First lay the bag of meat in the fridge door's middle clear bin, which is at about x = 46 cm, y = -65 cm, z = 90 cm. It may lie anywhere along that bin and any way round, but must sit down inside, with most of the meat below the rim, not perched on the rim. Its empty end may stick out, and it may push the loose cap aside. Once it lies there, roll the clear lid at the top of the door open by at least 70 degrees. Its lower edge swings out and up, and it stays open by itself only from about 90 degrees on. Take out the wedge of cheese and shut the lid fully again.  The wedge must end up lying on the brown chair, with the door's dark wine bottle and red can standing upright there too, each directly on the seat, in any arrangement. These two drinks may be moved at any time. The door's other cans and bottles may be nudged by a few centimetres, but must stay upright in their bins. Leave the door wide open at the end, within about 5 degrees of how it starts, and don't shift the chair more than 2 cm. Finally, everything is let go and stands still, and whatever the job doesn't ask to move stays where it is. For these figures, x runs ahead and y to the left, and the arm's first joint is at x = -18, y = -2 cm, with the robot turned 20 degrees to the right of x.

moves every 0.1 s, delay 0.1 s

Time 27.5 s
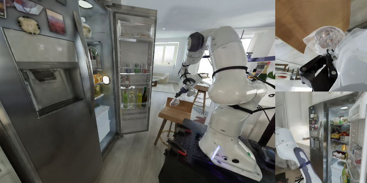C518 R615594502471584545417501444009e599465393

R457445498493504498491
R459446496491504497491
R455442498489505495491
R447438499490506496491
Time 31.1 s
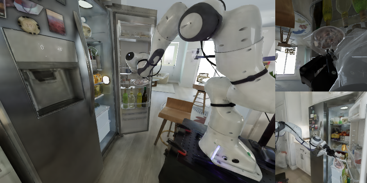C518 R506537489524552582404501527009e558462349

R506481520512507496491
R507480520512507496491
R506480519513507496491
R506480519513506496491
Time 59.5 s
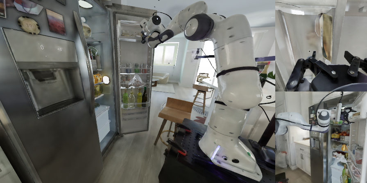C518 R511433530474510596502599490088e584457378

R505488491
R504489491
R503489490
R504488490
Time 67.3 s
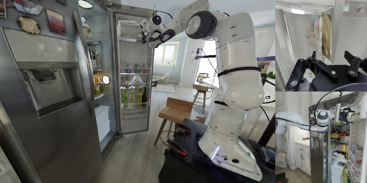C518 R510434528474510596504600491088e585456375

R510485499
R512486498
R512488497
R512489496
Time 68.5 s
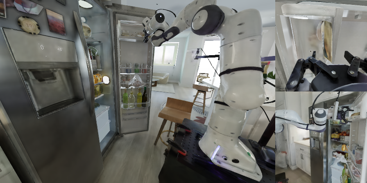C518 R515432525474510596505599491088e588453372

R501490501
R501492502
R499494502
R499495502
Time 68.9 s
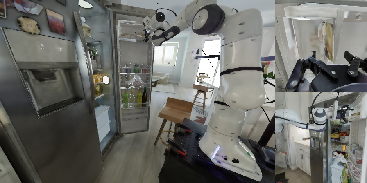C518 R516430525474509596504600491088e589453371

R498497502
R498498503
R499500503
R499501503
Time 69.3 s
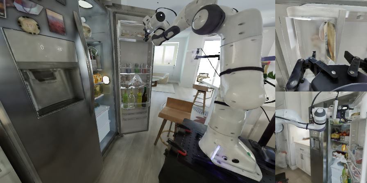C518 R516429524474509596503600492088e588453372

R499501503
R499501503
R499500502
hold
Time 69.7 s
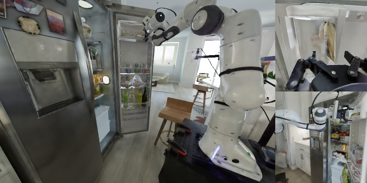C518 R516429525475508596504600492088e588454372

hold
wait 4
R504501501
R507501501
R507501501
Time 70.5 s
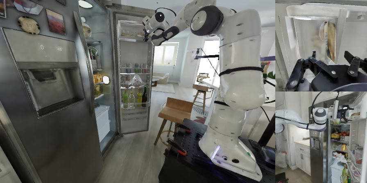C518 R516429526475508597504600492088e588454372

R505501500
R503501499
R501501498
R500501497
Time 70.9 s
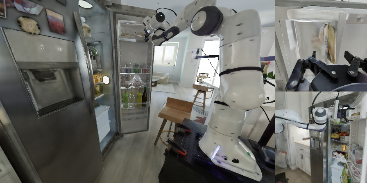C518 R518429526476508597504600492088e588454372

R500501497500499500460
R500501497500499500460
R500501497500499500460
R500501497500499500460
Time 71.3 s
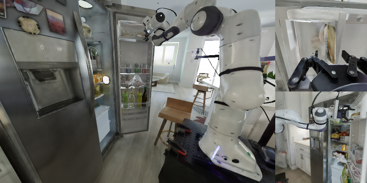C518 R518429526476508597504600492066e588454372

R500501497500499500460
R500501497500500500460
R500502498499500500460
R500502498499500500462
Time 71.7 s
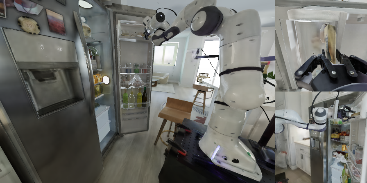C518 R518429526476508597504600493029e588454372

R500501498499500500472
R500500498499500500480
R500501498499500500481
R500501498499500500481
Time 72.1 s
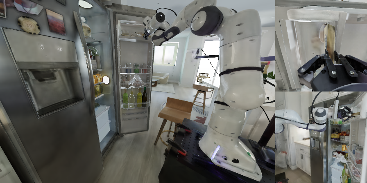C518 R518429526476508597504600492020e588454372

R500501498499500500481
hold
hold
hold
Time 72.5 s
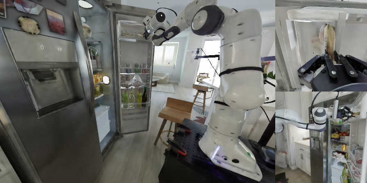C518 R518429525475508597503600492020e589453372

hold
hold
hold
hold
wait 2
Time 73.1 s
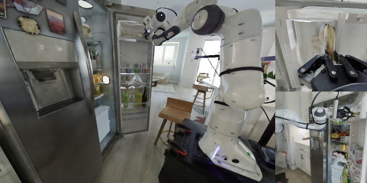C518 R518429525475509597504600492020e589453372

hold
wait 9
R500492501
R500482501
R504480491
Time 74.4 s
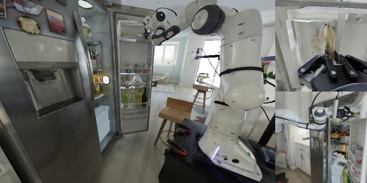C518 R518429525475510596503599490020e589453371

R507478480
R511480469503500499490
R515482462504500499490
R518485461503500500490
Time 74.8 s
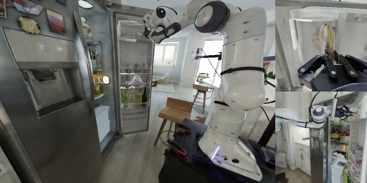C518 R518426520476511596504599490020e592451368

R517487470
R516489475
R514490478503500501490
R512490481503500501490
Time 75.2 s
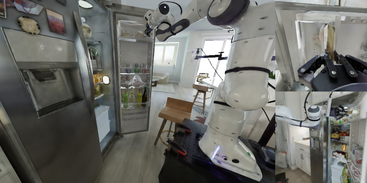C518 R521426512476512596504599489020e598448362

R511489483503500501490
R510488485503500501490
R510487486504500501490
R509486487504500501490
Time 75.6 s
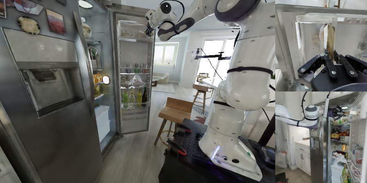C518 R522427508476512596504599489020e602447358

R509486487504500501490
R508485488504500501490
R507485491504500501490
R506485494504500501490
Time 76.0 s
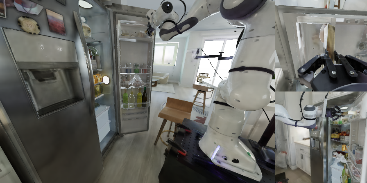C518 R523427505476512596504599489020e604446357

R506485497504500501490
R505485498504500501490
R505484498504500501490
R505484498504500501490
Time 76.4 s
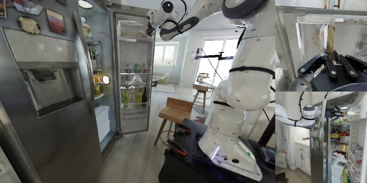C518 R523427505476512596504599489020e605446356

R504485499504500500490
R503488500
R501492502
R499495503
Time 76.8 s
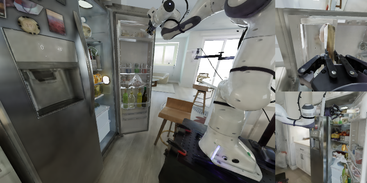C518 R525424504476509597504600492020e606446355

R497497503
R497498503
R497499503
R497500503
